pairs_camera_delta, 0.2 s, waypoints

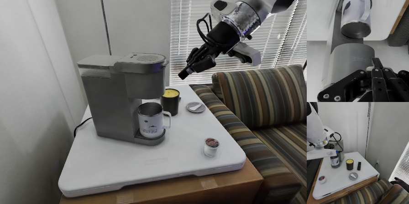R 88 -80 472, -70 65 29, 11 50 -86, 0. Camera 434, -4 -86 -51

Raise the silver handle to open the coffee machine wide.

position x=-12 y=+2 z=+1 rotation rx=-0.2 ry=-4.3 rz=+3.4
